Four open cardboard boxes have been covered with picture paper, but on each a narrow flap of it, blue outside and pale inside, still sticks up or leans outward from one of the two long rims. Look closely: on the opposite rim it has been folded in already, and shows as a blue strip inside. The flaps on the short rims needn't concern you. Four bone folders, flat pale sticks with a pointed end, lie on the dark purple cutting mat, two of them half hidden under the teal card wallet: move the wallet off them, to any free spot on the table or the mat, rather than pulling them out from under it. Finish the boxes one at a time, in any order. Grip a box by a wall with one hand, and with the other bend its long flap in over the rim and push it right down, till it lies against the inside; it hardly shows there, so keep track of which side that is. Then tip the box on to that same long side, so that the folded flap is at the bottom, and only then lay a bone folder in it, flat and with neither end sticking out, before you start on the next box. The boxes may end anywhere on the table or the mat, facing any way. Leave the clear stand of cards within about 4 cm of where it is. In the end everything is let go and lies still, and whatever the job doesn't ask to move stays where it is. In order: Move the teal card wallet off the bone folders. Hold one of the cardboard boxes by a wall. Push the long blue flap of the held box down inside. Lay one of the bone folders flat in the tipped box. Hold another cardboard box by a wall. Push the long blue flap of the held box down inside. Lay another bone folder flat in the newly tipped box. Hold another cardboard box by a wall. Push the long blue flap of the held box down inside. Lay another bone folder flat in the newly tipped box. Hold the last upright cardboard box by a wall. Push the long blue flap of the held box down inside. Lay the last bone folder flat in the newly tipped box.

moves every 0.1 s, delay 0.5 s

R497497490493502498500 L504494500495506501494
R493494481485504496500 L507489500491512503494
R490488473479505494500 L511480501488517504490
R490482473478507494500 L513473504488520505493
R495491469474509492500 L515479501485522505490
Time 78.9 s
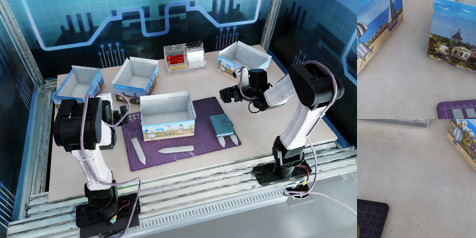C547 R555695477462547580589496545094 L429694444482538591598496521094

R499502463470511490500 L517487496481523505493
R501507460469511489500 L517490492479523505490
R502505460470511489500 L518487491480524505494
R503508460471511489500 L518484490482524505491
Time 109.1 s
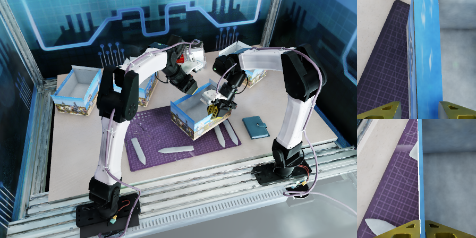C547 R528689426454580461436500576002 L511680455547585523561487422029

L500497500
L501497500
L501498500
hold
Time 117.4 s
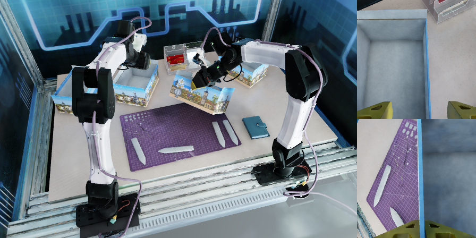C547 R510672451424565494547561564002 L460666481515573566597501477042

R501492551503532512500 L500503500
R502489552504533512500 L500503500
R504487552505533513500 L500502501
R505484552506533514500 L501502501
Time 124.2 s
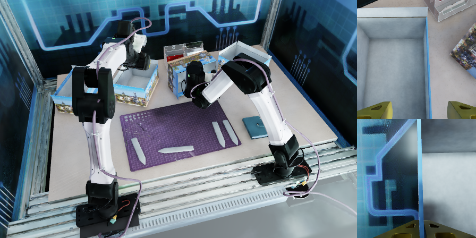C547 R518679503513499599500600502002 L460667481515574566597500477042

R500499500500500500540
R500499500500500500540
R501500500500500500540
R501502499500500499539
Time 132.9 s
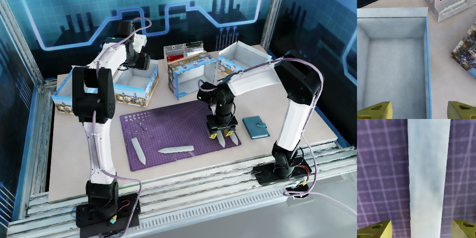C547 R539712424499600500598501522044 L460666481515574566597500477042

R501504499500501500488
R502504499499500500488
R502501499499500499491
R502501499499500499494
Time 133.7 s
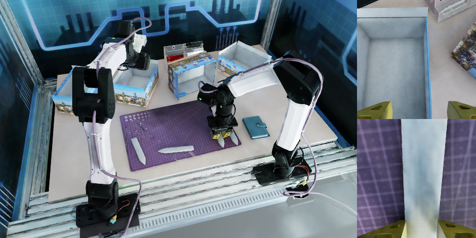C547 R539713424499600500598501521022 L460666481515574566597500477042

R502482500
R500483501
R498483502
R498483503
R497483503
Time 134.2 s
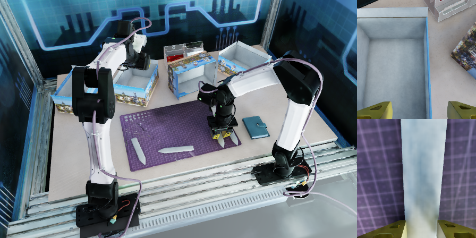C547 R540713423500600500598501521022 L460666481515574566597500477042

R497486503
R500492501
R502498499
hold
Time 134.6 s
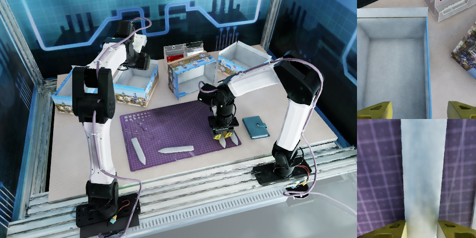C547 R541712423501600499598499521022 L460666481515574566597500477042

hold
hold
hold
hold
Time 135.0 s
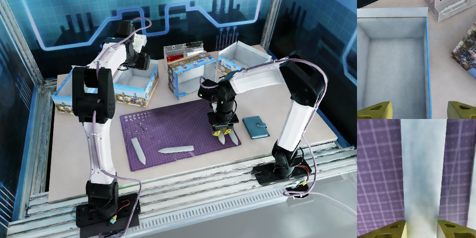C547 R540708424499600500598501521022 L460666481515574566597500477042

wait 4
R498481504501502502500
R498461506502504503500
R495463514504509508500
R496477519504515510500
R500497520503519510500
R497506522503520512500
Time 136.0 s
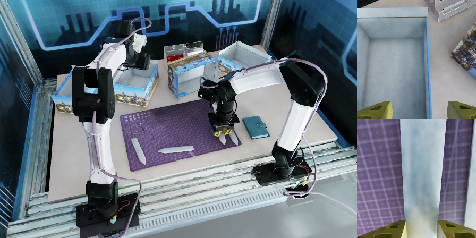C547 R540708423499600500598501521022 L460666481515574566597501477042

R492507525506520515500
R489506528507521517500
R486505531508521518500
R484504533509521519500
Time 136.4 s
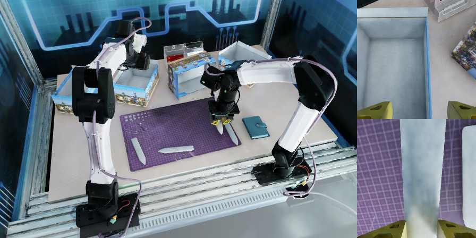C547 R538697428490599506599509513022 L460666481515574566597501477042

R484504533510522519500
R484502534510522519500
R484500536511522520500
R485499538511522520500
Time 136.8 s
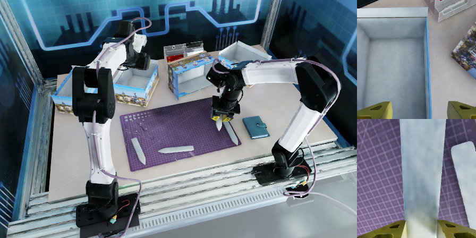C547 R538699434482598512598519494022 L460666481515574566597501477042

R485499538512522520500
R485498539512522520500
R486499539512522520500
R488500541512523519500
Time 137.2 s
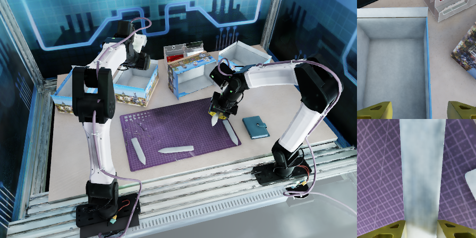C547 R535700441472593523591533477022 L460666481515574566597501477042

R490502541512524518500
R492503542512525517500
R495501534510519513500
R496499533510518513500
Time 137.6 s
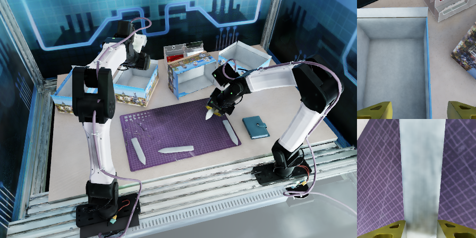C547 R531700449462585536578550463022 L460666481515574566597501477042

R498498531510518512500
R499501530510518511500
R501502524508514508500
R501502521508513507500
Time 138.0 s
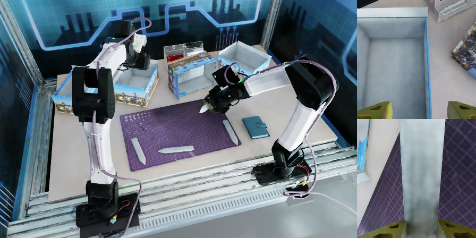C547 R528701457458577548562563453022 L460666481515574566597501477042

R501501519508512507500
R502503519508512507500
R502504518507511506500
R501503518507511506500
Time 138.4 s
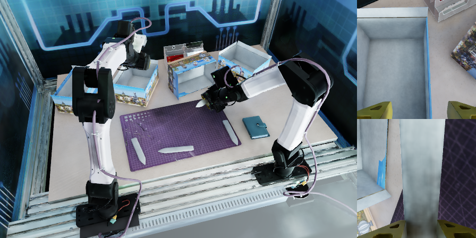C547 R526701463457570557549571449022 L460666481515574566597501477042

R501502517507510506500
R502501514507509505500
R502500512506507504500
R503500509506505502500
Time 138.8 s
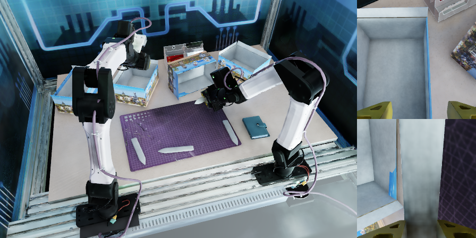C547 R525701467458566563540575448022 L460666481515574566597501477042

R503502508505505501500
R503503507505504501500
R504503507504504501500
R503502506504503501500
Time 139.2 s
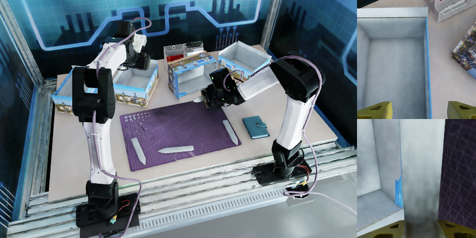C547 R525701469460563566534578447022 L460666481515574566597501477042

R501499505504502502500
R498495505504501502500
R498495504503501502500
R499497502
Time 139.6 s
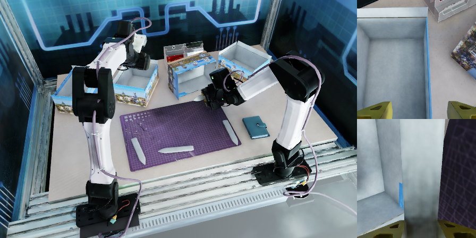C547 R525701470461562568533578447022 L460666481515574566597501477042

hold
hold
R500502498
R500502498
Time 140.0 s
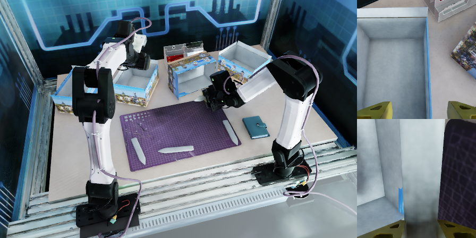C547 R526702471462560570531580449022 L460666481515574566597501477042

R500502499
R500502499
R500502499
hold
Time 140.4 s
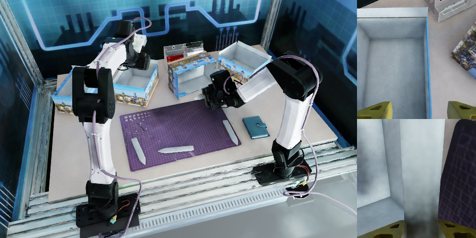C547 R525701472462558572530581450022 L460666481515574566597501477042

hold
R495503509
R489504519
R483503529
R477493536
R478490538502499502500
R480493536
R481497534
R482501531500497500500
R482502530499496499500
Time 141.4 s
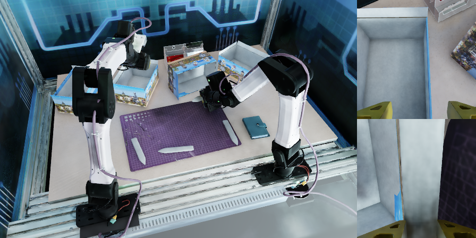C547 R522706475463561570531579447022 L460666481515574566597501477042

R483501527499496499500
R486498519499496500500
R488498516499496500500
R489500514499496499500
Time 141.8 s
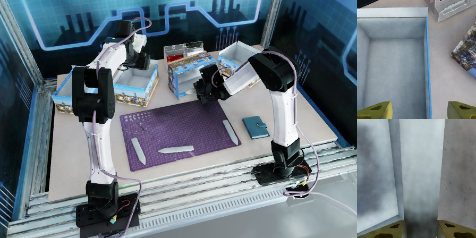C547 R516705487463559572528581449022 L460666481515574566597501477042

R489500516499496499500
R492499512499496499500
R493499511499496500500
R493498510499496500500
